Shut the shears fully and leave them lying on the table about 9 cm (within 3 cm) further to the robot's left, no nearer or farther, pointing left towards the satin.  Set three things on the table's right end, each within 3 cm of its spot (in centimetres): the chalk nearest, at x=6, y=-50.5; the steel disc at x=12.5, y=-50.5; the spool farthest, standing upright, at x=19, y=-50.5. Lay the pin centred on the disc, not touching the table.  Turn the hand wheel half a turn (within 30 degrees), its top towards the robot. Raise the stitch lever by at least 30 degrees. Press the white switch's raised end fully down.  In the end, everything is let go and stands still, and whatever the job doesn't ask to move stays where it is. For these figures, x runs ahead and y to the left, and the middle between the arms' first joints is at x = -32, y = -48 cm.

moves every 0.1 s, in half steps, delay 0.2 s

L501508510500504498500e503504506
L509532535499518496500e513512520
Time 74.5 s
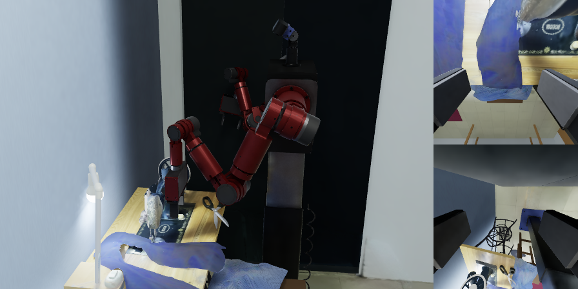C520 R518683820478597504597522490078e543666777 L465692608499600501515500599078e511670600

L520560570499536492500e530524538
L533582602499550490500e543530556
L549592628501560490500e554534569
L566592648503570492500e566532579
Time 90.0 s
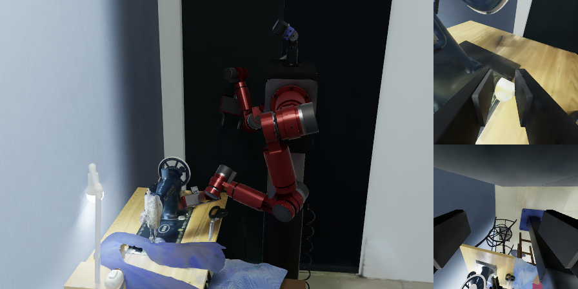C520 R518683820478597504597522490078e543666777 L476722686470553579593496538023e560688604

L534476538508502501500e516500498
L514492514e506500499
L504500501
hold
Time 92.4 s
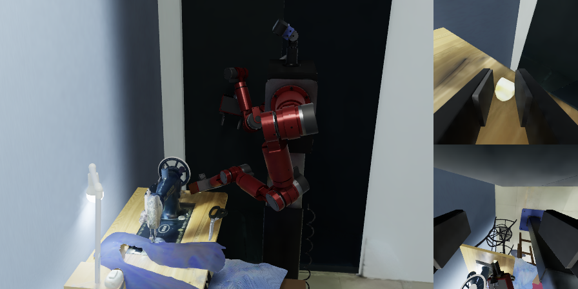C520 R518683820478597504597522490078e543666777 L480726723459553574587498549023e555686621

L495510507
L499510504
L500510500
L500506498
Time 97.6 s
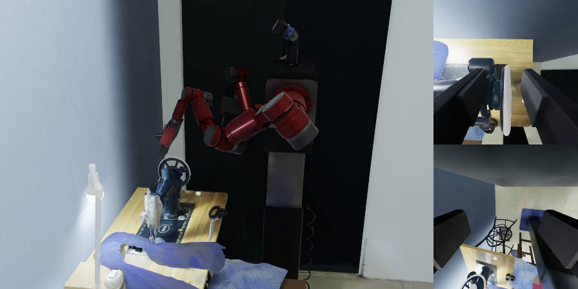C520 R518683820478597504597522490078e543666777 L443677704463593506514500599038e499637646

hold
L496512501
L494524501
L496526499
L496524499
L496520499
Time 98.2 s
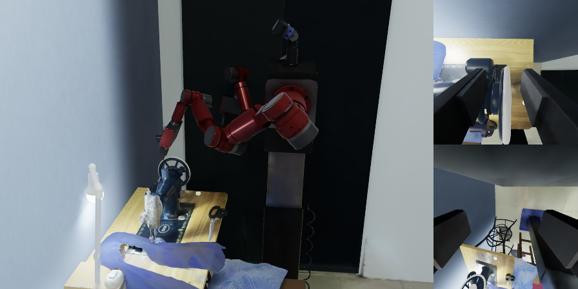C520 R518683820478597504597522490078e543666777 L442680704463593506514500599038e500637645

L496518499500500500495
L496518499500500500495
L498518498500500500495
L498516498
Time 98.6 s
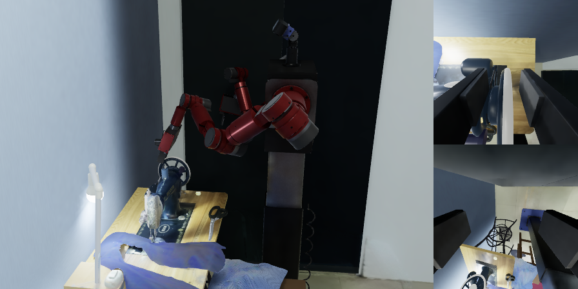C520 R518683820478597504597522490078e543666777 L441684704463593506514499599034e500639645

L496516499
L496514501
L498512500
L500510500
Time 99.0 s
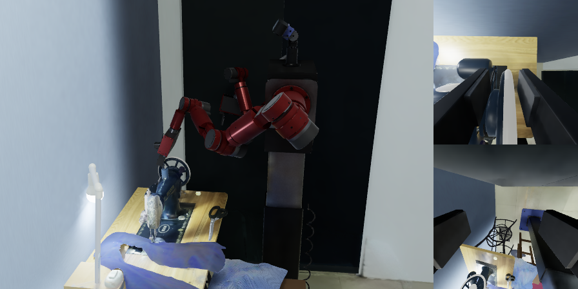C520 R518683820478597504597522490078e543666777 L440687704463593506514499599031e500640644

L500508500
L498506498
L498508498
L498508500
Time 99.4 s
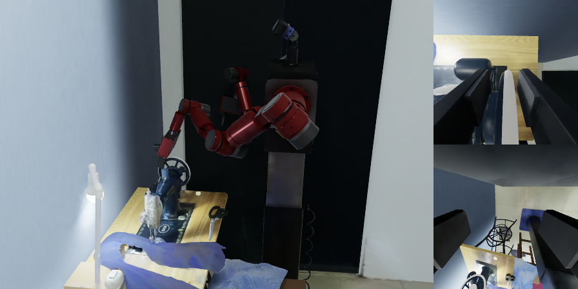C520 R518683820478597504597522490078e543666777 L440689704463593506514499599030e500640644

L498506500
L498504500
L498504500
L500504500
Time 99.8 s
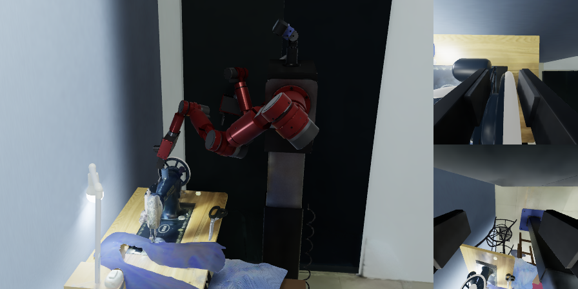C520 R518683820478597504597522490078e543666777 L440691704463593506514499599030e500641644

L500504500
L498504500
L500502500498500500495
L500500500498500500495
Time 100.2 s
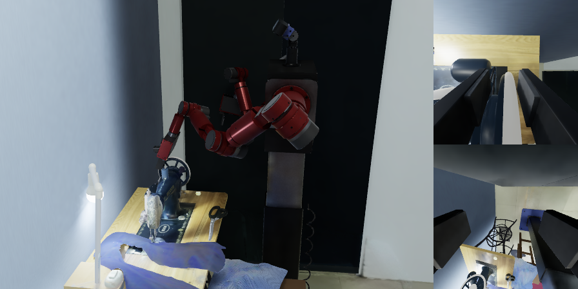C520 R518683820478597504597522490078e543666777 L439691704463593506514499599030e500641644

L500500500500500500495
L500500500500500500495
L500500500500500500495
L500500500500500500495
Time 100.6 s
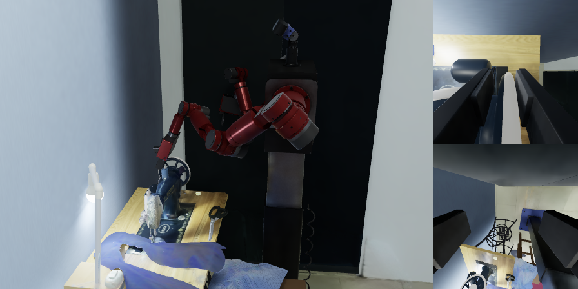C520 R518683820478597504597522490078e543666777 L439691704463593505514500599024e501640645

L500500500500500500495
L500500500500500500495
L500500500500500500495
L500500500500500500495
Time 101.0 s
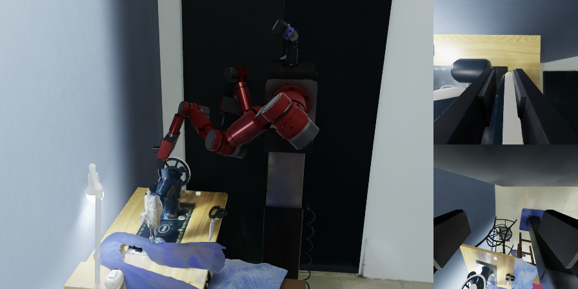C520 R518683820478597504597522490078e543666777 L439692704463593505514500599017e501640645

L500500500500500500495
L500500500500500500495
L504494499500500502509
L508488501
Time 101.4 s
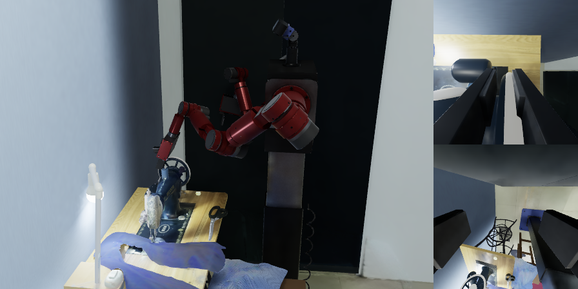C520 R518683820478597504597522490078e543666777 L439692704463593505514500599016e501641645

L504494501
hold
hold
hold
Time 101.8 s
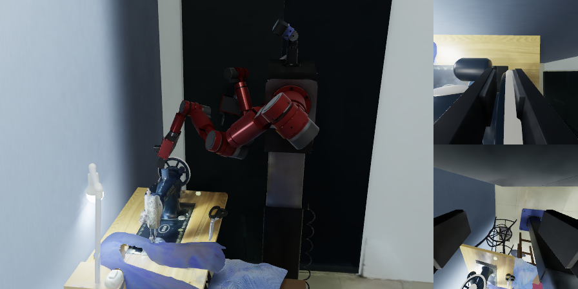C520 R518683820478597504597522490078e543666777 L440690704462592505514500599016e501641644

L506492499503500504500
L510484499503500506500
L512488498501500506500
L514488498501500506500
